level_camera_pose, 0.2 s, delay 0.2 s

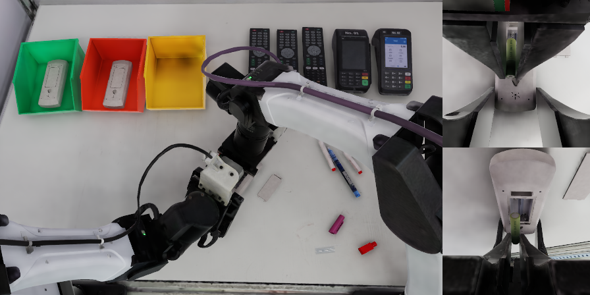R -7 654 232, -15 98 -14, 79 4 -61, 9. L -24 684 202, 49 56 67, 80 0 -60, 49. Camera 703, -3 91 42, 100 4 0
R498664308485598486579504439009 L494671301549556567580500440049

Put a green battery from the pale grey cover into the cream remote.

R500667310487598485579501439002 L494671300548557566580501440030
